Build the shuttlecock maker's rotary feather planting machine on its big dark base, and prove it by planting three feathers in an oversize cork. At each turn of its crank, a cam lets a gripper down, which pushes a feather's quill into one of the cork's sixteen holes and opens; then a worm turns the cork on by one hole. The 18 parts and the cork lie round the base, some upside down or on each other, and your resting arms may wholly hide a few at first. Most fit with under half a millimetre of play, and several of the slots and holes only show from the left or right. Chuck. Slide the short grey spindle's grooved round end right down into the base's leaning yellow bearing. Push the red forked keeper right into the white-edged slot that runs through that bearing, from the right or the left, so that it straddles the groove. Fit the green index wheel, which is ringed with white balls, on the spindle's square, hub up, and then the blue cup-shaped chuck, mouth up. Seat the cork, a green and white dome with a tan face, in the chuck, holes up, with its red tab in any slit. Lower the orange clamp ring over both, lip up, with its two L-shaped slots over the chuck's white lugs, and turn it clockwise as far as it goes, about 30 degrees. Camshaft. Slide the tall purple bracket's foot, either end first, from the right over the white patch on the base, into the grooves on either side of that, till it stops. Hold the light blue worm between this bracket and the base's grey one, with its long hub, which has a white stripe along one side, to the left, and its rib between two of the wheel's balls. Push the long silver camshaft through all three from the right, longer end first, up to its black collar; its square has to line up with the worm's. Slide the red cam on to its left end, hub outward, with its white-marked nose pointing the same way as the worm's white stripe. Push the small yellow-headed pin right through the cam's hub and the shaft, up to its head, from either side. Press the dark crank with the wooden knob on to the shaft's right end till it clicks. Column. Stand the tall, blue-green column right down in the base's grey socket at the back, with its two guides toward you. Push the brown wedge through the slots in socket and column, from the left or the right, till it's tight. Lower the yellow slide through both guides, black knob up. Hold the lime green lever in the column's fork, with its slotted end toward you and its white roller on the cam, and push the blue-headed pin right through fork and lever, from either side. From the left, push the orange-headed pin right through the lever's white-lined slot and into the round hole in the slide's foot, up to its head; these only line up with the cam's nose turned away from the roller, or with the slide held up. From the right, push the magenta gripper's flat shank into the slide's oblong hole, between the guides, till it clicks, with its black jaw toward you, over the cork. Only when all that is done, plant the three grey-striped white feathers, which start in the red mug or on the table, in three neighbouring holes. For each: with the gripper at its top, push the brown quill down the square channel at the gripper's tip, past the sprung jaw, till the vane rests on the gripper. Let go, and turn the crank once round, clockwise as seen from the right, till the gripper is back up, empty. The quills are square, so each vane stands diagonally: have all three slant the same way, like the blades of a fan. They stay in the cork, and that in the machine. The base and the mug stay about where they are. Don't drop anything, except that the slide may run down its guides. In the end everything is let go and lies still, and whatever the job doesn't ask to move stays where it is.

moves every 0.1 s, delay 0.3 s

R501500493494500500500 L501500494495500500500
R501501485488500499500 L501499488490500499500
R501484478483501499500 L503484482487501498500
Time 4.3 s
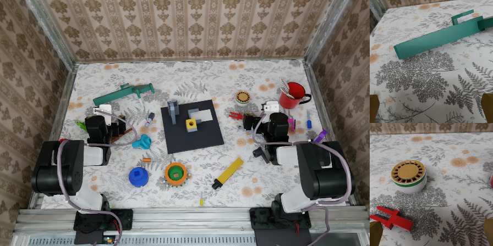C560 R568721390493544590600503506093 L415722387484543589598514510093

R500464476482501499500 L505467481486501497500
R501445475480501499500 L507449481485501496500
R501443470477502499500 L508444478482501494500
R501450462472502498500 L509446471478501493500
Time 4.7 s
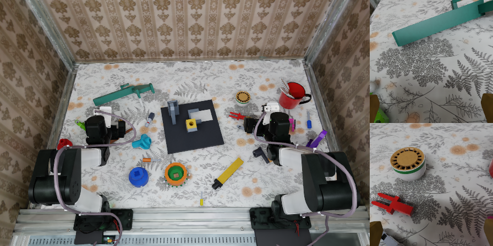C560 R569719386494553585600503506093 L416722383485552584598515509093

R501456456469502498500 L511450465476502493500
R503457450468502498500 L513455460474502493500
R504454447469503498500 L515456457474501492500
R504463453473503498500 L518454453475501492500
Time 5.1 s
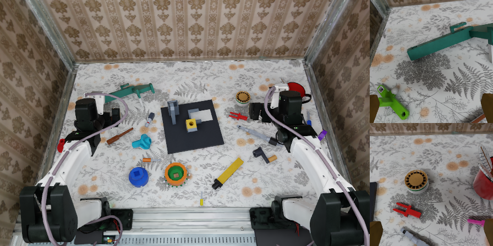C560 R569694383494562579600503505093 L416699381486559579599513508093

R503475460477502498500 L519454451475501492500
R503484465480502498500 L520455455477501493500
R502480470483502498500 L521457459478502493500
R502464472487501498500 L522458462481502494500
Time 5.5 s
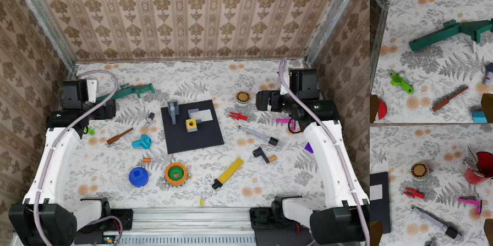C560 R569674374496575566600503503093 L419678374490572569599509505093

R502452471488501498500 L521458464484502494500
R502467474490501498500 L515477469487501495500
R502488477490501498500 L508495475489500497500
R502509480489501498500 L504509480490500498500
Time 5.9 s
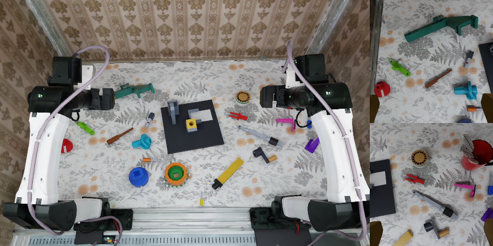C560 R569663369497582558600503502093 L425659367495580560600504502093

R502509486492501499500 L504507487493500498500
R501503492496501499500 L504504493496500498500
R501501493497501499500 L504502495497500498500
R501500495 L504501496
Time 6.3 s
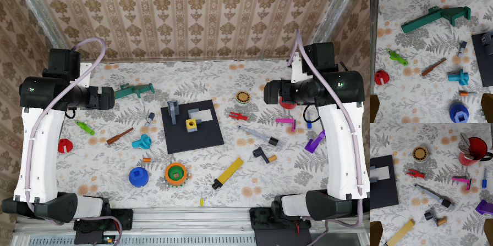C560 R569657365497585553600502502093 L427655362497584554600503501093

R501499497 L503500498
L502498500
L500497501
L500497501
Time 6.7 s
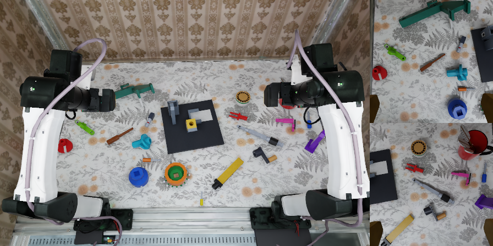C560 R570658363498586550600502502093 L428656360498586551600502501093

L500498501
hold
hold
L507501513505503499476
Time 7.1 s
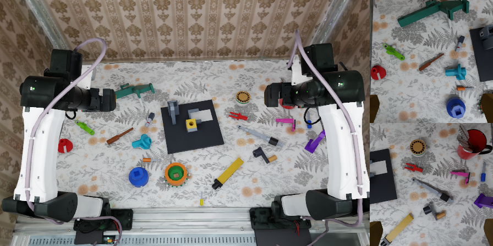C560 R570658363498587550600501501093 L428656360499586551600501501093

L514502525510506498476
L519512534512508498460
L521520538512509498471
L521521539513509498484
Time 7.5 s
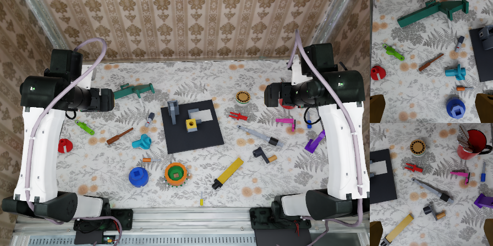C560 R570658363498587550600501501093 L429656361499586552600501500076

L521519537514509498500
L521519536514508498500
L520521534514508499500
L514511526512506499500
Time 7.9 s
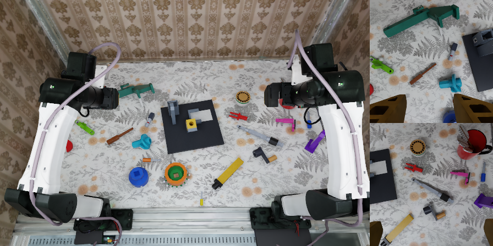C560 R570658363498587550600501501093 L435666370505584554600499494041

L514513525512507499500
L516517526512507499500
L519528527511508499500
L520532526511509499500
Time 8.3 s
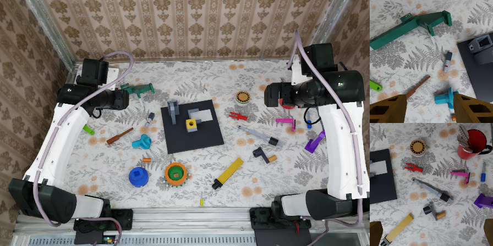C560 R570658363498587550600501501093 L439675377509581559599498488041

L520532528512509499500
L520533528512509499500
L520534527512509499500
L520534525513509498500
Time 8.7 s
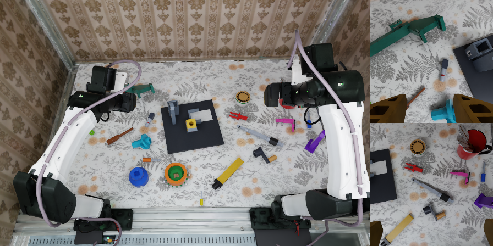C560 R570658363498587550600501501093 L444684382513577562598498482041

L519532524513509498500
L518534520512509499500
L517534518511508499500
L516536514511508499500
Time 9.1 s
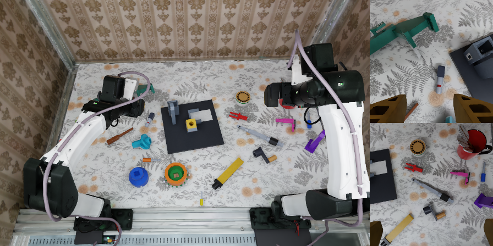C560 R570658363498587550600501501093 L449698387518574564597498475041

L513525512510507499500
L510525509509506499500
L509522509508506500500
L508525506507505500500
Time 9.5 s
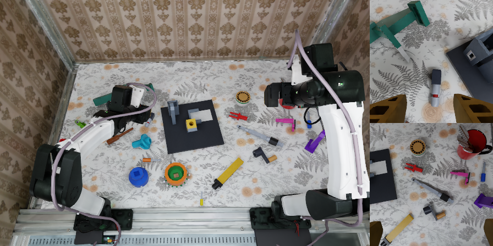C560 R570658363498587550600501501093 L453712389523572565595498469041

L507526503505505500500
L506521502505505500500
L504512503505504500500
L502509501505503500500
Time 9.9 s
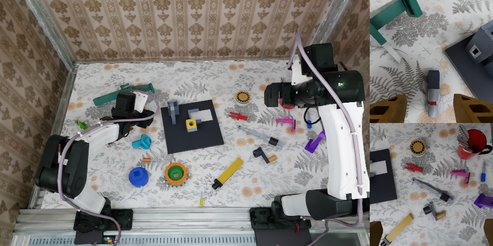C560 R570658363498587550600501501093 L455720391525571566594499466041

L501509498504502500500
L500512496502502501500
L499513495
L499513495
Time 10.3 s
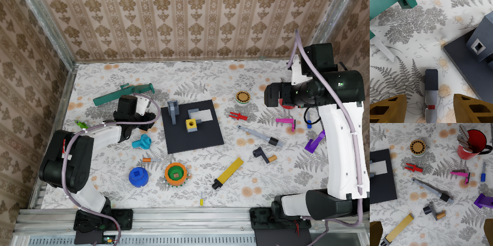C560 R570658363498587550600501501093 L456724391526569567593499464041

L498513494501501501500
L498512494
L499509496
L499507498
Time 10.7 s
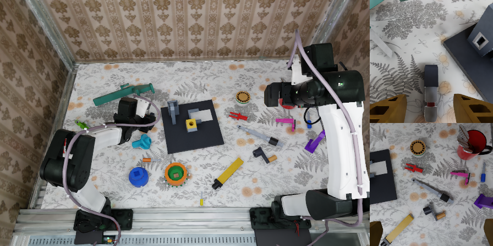C560 R570658363498586550600501501093 L455727390526570567593499464041

L500506498
L499505498
L499505498
L499505498
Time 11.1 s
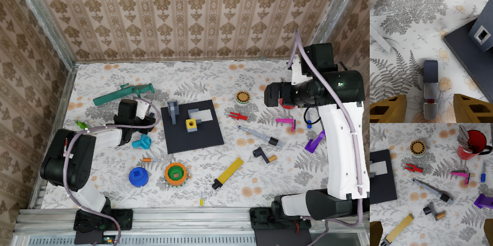C560 R570658363498586550600501501093 L455728389526570566593499464041

L499505498
L500503499
hold
hold
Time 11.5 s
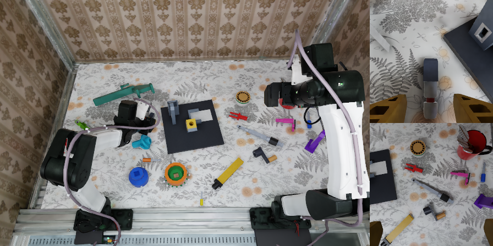C560 R570658363498586550600501501093 L455729389526570566593499464041

hold
hold
hold
hold
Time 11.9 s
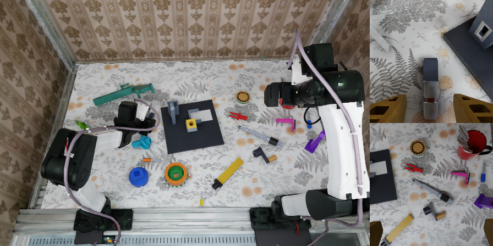C560 R570658363498586550600501501093 L455729389527569567593500463041

L502503505499501501500
L504507510499502502500
L505506512
L506497515502500500500
L506492516504500499500
L506492518505499498500
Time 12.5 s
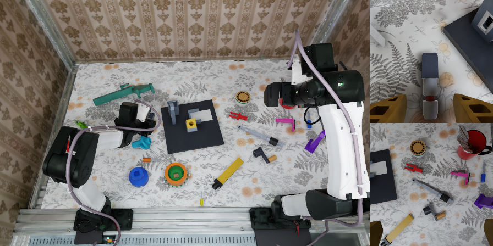C560 R570658363498586550600501501093 L455733388526571565593501462041

L505494519504499498500
L505495519504499499500
L505492517504499499500
L505491517504499498500
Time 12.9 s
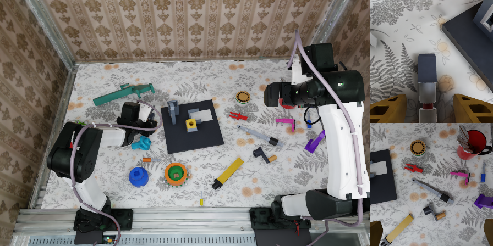C560 R570658363498586550600501501093 L456735390526572564592501461041

L504492517504499499500
L504493517504499499500
L504495515503499499500
L503497513
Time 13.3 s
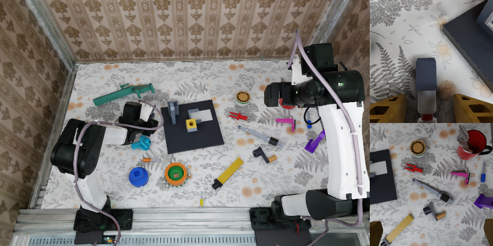C560 R570658363498586550600501501093 L457737391526572564592501461041

L502498511
L502497509
L501498507
L501498507
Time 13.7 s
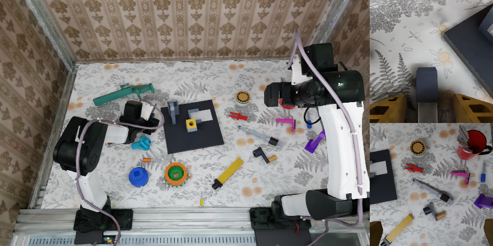C560 R570658363498586550600501501093 L458737394527571566592501461041

L501498507
L501498506
L500498504
L499498502
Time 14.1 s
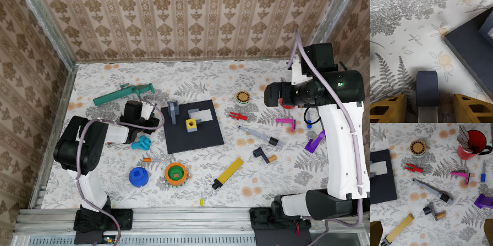C560 R570658363498586550600501501093 L458737394527570566592501461041

L499498502
hold
hold
hold
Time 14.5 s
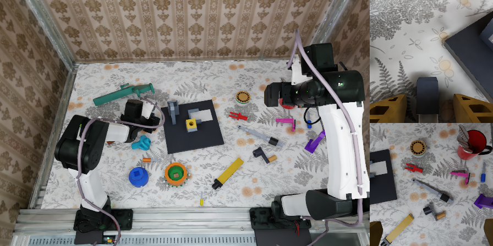C560 R570658363498586550600501501093 L458737396527570566592501461041

hold
hold
hold
L500499500500499500460
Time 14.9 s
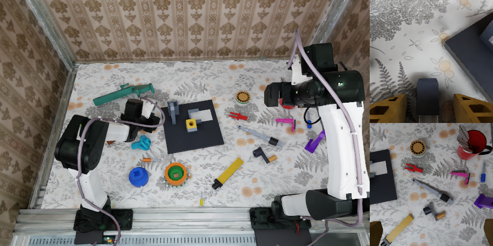C560 R570658363498586550600501501093 L458737396527570566592501461041

L500499500500499500460
L500499500500500500483
L500499500500500500484
L500499500500500500484
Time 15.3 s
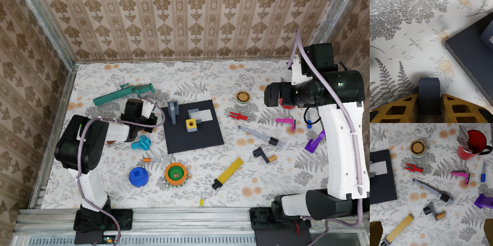C560 R570658363498586550600501501093 L458737396527570566592501461018

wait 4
L500493497498500500490
L501486493496501500490
L504472489499502497490
L508459486502503494490
L510454488506504492490
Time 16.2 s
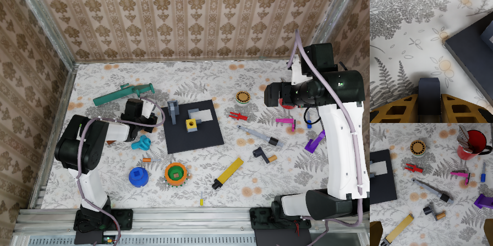C560 R570658363498586550600501501093 L458737395527571565592500462018

L512458485507505490490
L514467479507507489490
L516473474506508488490
L518470474508509487490
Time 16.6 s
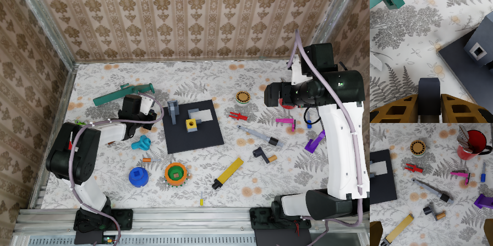C560 R570658363498586550600501501093 L459726394529569567592499461018

L521463475512511485490
L524457473514513483490
L523460477514512484490
L525460475515514483490
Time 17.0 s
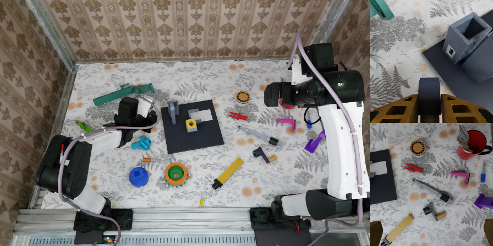C560 R570658363498586550600501501093 L462719387537564568590493457018

L526460473515515482490
L522466476513513485490
L524462475515514484490
L526459473516516483490
